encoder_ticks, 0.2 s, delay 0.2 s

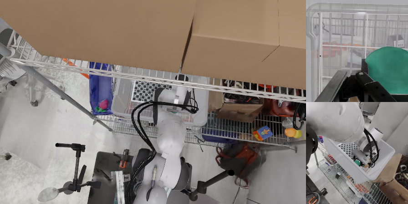R joints -15 56 8 -76 -12 120 -7, 670 -120 69, -21 -2 -98, -9 100 0, 59. Camera 324 -40 1328, 28 5 -96, 17 -99 0
1875,2685,2143,1185,1917,3408,1963,59

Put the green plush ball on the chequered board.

1935,2711,2161,1275,1897,3371,1935,19
